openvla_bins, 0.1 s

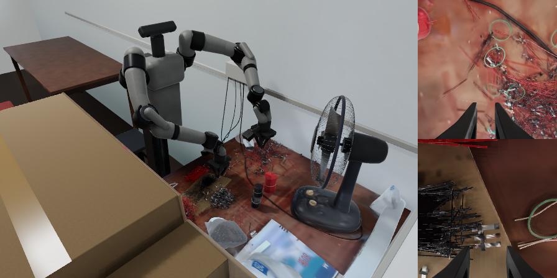R 50 172 1370, 0 82 57, 71 -40 58, 26. L 242 30 1307, -1 83 56, -57 -47 67, 13. Camera 942, 0 -83 -56

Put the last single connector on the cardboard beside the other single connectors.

126 117 119 128 128 127 130 128 128 128 128 128 128 36
